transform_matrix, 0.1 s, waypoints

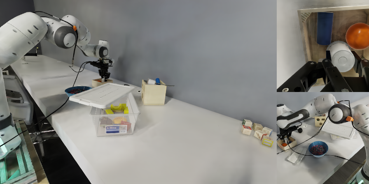R 706 315 57, 6 11 -99, -11 99 11, 39. Camera 60 -749 367, 68 66 -32, 71 -71 6
matrix: -0.992 -0.113 0.058 0.706 -0.106 0.988 0.115 0.315 -0.071 0.108 -0.992 0.057; gripper: 0.039

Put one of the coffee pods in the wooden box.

matrix: -0.990 -0.119 0.081 0.718 -0.110 0.989 0.101 0.325 -0.093 0.091 -0.992 0.044; gripper: 0.000
